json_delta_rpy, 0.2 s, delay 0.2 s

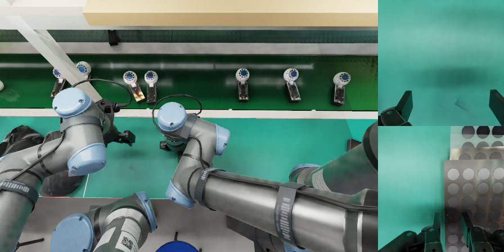R 292 51 35, 0 -1 -100, 6 -100 1, 27. L 294 279 94, 0 0 -100, 7 -100 0, 88. Camera 79 0 758, 41 2 -91, 2 -100 -1

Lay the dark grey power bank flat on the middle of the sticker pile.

{"right": {"position": {"x": -0.1, "y": -55.8, "z": 3.0}, "rotation": {"roll": 0.3, "pitch": -0.1, "yaw": -1.8}, "grip": 0.80}}
